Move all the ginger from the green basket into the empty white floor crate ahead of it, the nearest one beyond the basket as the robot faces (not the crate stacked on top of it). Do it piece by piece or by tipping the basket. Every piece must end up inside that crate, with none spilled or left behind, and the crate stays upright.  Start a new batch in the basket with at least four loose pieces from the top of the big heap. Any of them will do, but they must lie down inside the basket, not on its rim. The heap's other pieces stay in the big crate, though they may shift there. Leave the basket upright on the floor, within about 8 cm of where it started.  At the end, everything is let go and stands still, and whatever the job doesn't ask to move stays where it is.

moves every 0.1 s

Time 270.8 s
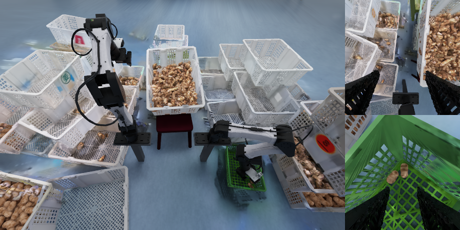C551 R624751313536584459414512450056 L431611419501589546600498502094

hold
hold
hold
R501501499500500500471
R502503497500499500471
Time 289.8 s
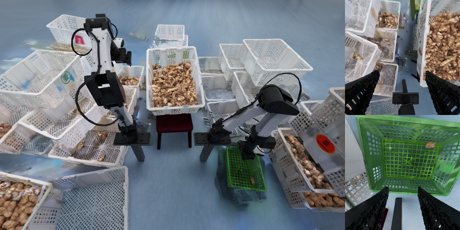C551 R612721340508600499492499400059 L431611419501589546600498502094

R538508467496497484500
R541513460496498483500
R536507468497498484500
R537508469497497482500
R539511468497497481500
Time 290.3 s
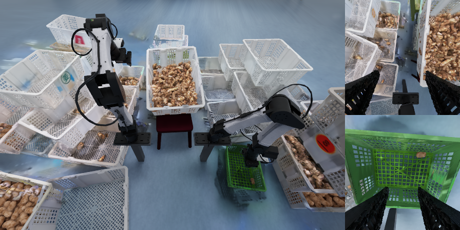C551 R619728330518598498491499400059 L431611419501589546600498502094

R540517463497499480500
R535509468496499482500
R536510470495498481500
R537514470495497480500
R537521467496498480500
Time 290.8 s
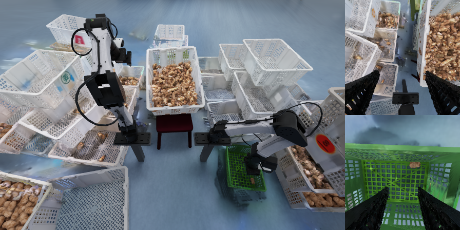C551 R625738321528596498488502401059 L431611419501589546600498502094

R531513470495498482500
R530508475494497483500
R530506480494497484500
R527509481494497486500
R522509482495498488500
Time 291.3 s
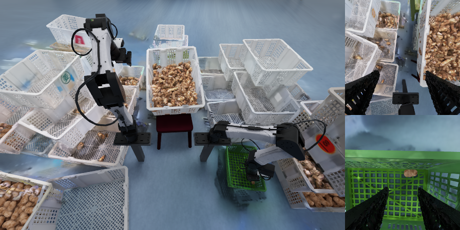C551 R629747317536593498487503401059 L431611419501589546600498502094

R520504483495498488500
R519501485495498489500
R518500487495498490500
R518500488495498491500
R517501488495498491500
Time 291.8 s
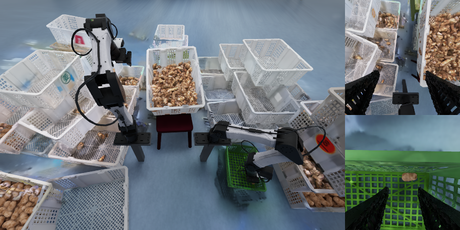C551 R631751315538593498487503401059 L431611419501589546600498502094

R517501489495498491500
R516500490495498491500
R515497490495498492500
R515494490495498492500
R515493489495498492500
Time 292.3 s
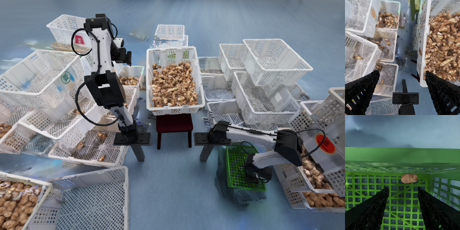C551 R631753315538592497487502401059 L431611419501589546600498502094

R515493490495498492500
R515493490495498492500
R513494491496498492500
R510495493497499494500
R507496494498499496500
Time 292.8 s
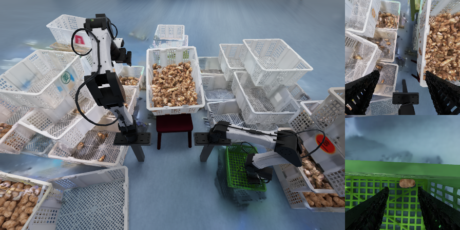C551 R634752314543590495489500401059 L431611419501589546600498502094

R505497496498500497500
R503498498
hold
hold
R497501501
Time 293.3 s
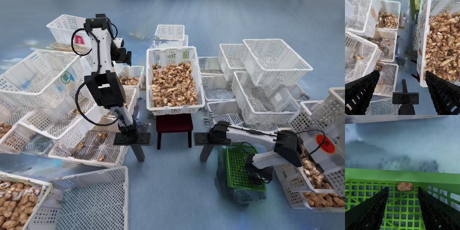C551 R636751312546589494489499401059 L431611419501589546600498502094

R497501501
R497501501
R498501501
R497501501
R497501501
R498501501
R498501501
R498507498501506502500
R498513495502511503500
R499512494501510503500
R505511491500508501500
R508509491499505500500
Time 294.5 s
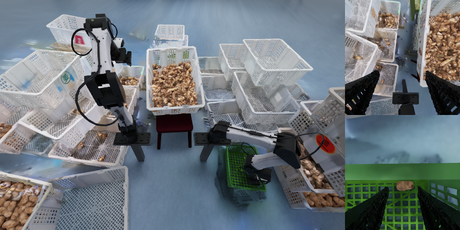C551 R635755312544590493483501401059 L431611419501589546600498502094

R508510492499504500500
R506510493498503501500
R505506494498503501500
R502504496499502501500
R499504498
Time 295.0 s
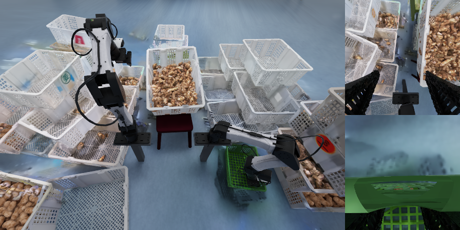C551 R636758311544589493482501402059 L431611419501589546600498502094

R497505500500500502500
R497505501
R499502499
R501501498
R501500498
R502500498
R502500498
R501500498
R501500498
R501501498
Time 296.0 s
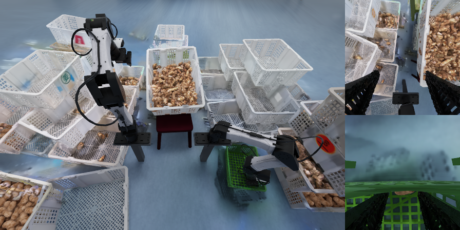C551 R635759312543590493482501402059 L431611419501589546600498502094

hold
hold
R498501500
R498501501
R498501501
R498501501500500501495
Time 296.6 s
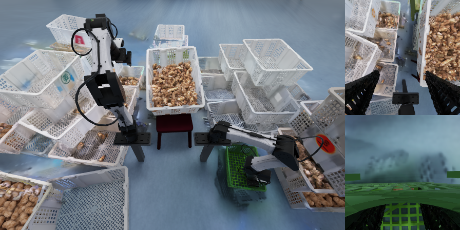C551 R635759311544590492481501402059 L431611419501589546600498502094

R498501501500500501495
R498501502500500501492
R499501502501500501492
R499500501501500501492
R499500500500500500492
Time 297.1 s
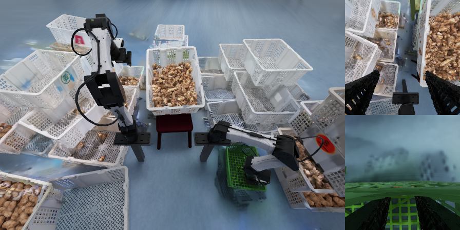C551 R635760311542590493481501402047 L431611419501589546600498502094

R500500500500500500492
R501499500500500500492
R501499500500500500492
R501499500500500500492
R501499499500500499492
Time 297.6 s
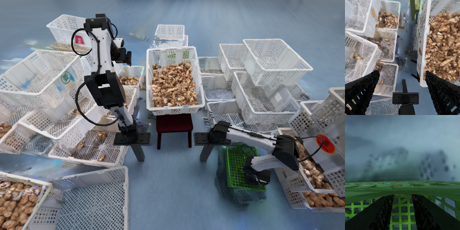C551 R635760311542590492481500402036 L431611419501589546600498502094

R501499499500500499495
R501499500500500500495
R501499500500500500506
hold
hold
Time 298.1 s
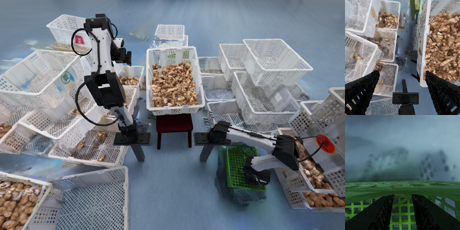C551 R635760311542590492481500402036 L431611419501589546600498502094

hold
R500488500
R499477499
R494454500500499501500
R494433500499498501500
R492422504498495502500
R487423509499493504500
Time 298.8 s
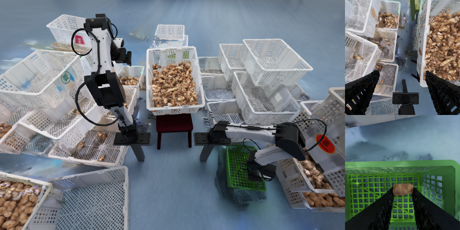C551 R631743313539592494482501402036 L431611419501589546600498502094

R477435524500490509500
R467445537502488513500
R466461545504487514500
R468473547504487513500
R470480545504488513500
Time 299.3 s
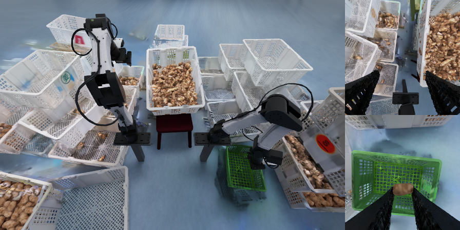C551 R624720325532595500496501400036 L431611419501589546600498502094

R475487534503491510500
R479487534503491509500
R480489536503491508500
R479487543504489508500
R482489535503493507500
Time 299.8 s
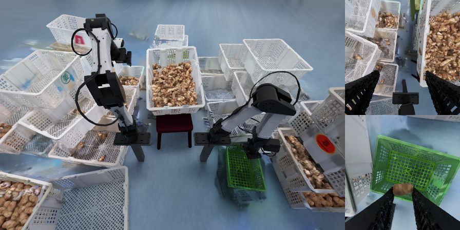C551 R618715339522597507512504401036 L431611419501589546600498502094

R482491534503494506500
R481493537504494506500
R478494543504492507500
R483494534503494506500
R483495534503494506500
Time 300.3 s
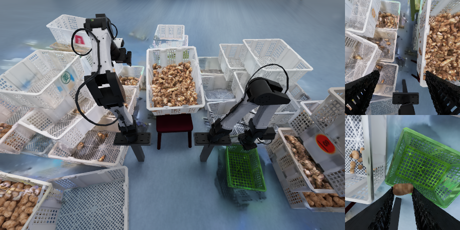C551 R614713353515598512525508403036 L431611419501589546600498502094

R481496536503494506500
R478496543504492506500
R481495534504494505500
R480496533503495505500
R479497535503494505500
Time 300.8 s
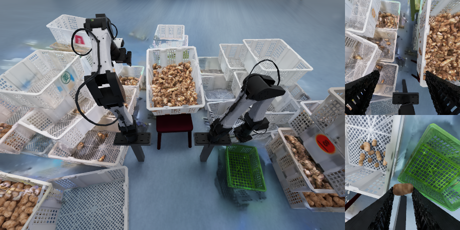C551 R608713367508599515537511408036 L431611419501589546600498502094

R476498542504491505500
R480498533503494505500
R480500532503495505500
R479502535503495504500
R478504542503492504500
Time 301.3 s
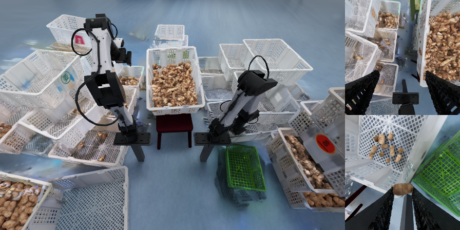C551 R602713379503599516548513413036 L431611419501589546600498502094

R483504534503495504500
R491505536504496501500
R496506541504496498500
R495509550505493497500
R499506542505495496500
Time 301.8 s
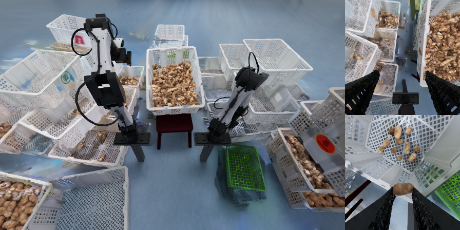C551 R594717394497599516560514422036 L431611419501589546600498502094

R507508541506497494500
R512510542506498491500
R514513549506496490500
R513509542506497490500
R520509541507499489500
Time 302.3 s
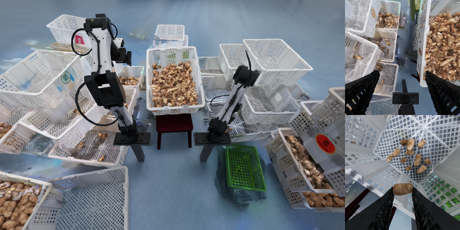C551 R594722406501598519567513427036 L431611419501589546600498502094

R524511541507500487500
R526516545508499486500
R522511539507499487500
R525511538508500487500
R530512538508502486500
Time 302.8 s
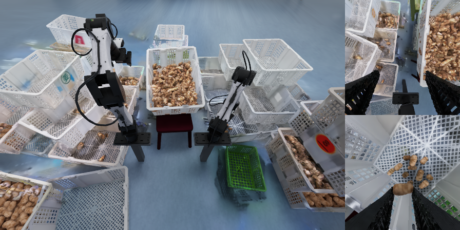C551 R600728417511597524570509429036 L431611419501589546600498502094

R534517542509502484500
R528512535508501486500
R527514534508502487500
R529517534508502487500
R531522536508502486500
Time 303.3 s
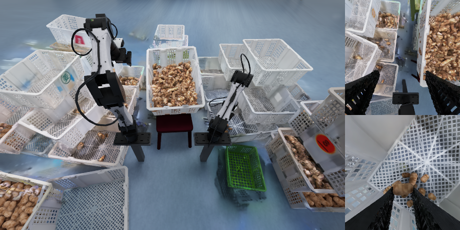C551 R610738429524593528570503429036 L431611419501589546600498502094

R525517529507502488500
R520515523506501490500
R517514521506501491500
R515515519506501492500
R512514516505501493500
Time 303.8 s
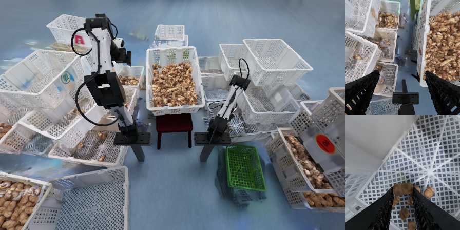C551 R615747433531590530569500428036 L431611419501589546600498502094

R510509514504501494500
R510505515504500495500
R509504514504500495500
R507505512504500496500
R506507510503500496500
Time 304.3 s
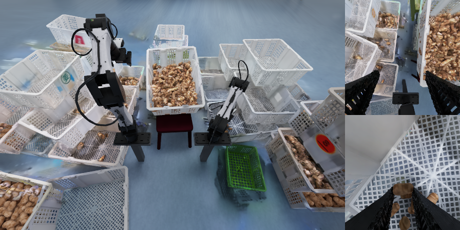C551 R617750435532590531569500428036 L431611419501589546600498502094

R506508509503500496500
R506506510503500496500
R506502510503500496500
R506499509503500496500
R506498509503500496500
